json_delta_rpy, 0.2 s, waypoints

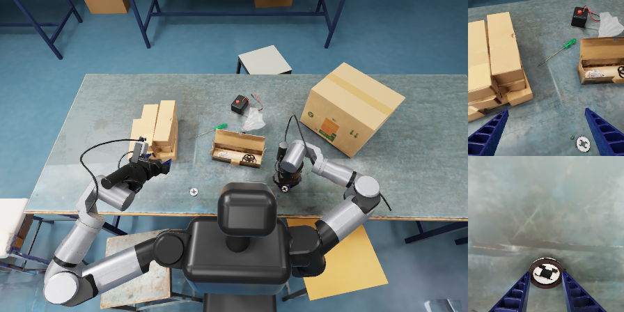R 318 -225 18, 0 -1 -100, 6 -100 1, 37. L 344 315 263, 79 -24 -57, -27 -96 3, 90. Camera -123 -6 1112, 49 2 -87, 2 -100 -2

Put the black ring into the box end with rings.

{"right": {"position": {"x": 0.3, "y": 7.2, "z": 26.5}, "rotation": {"roll": 0.9, "pitch": 0.0, "yaw": -0.5}, "grip": 0.25}, "left": {"position": {"x": -2.2, "y": 12.0, "z": -5.6}, "rotation": {"roll": -5.3, "pitch": 0.3, "yaw": 2.0}, "grip": 0.52}}
